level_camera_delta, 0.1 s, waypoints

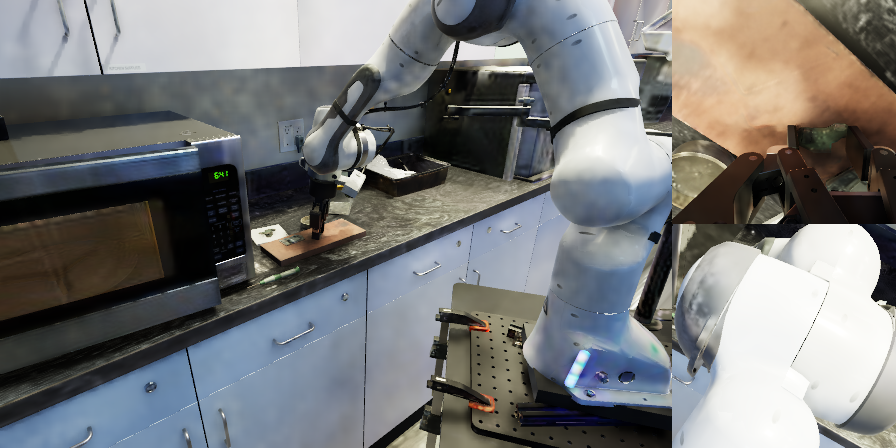R -56 466 980, -13 99 3, -21 0 -98, 40. Camera 496, 0 41 91, 100 1 0

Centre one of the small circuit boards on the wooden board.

R501499499500499500460
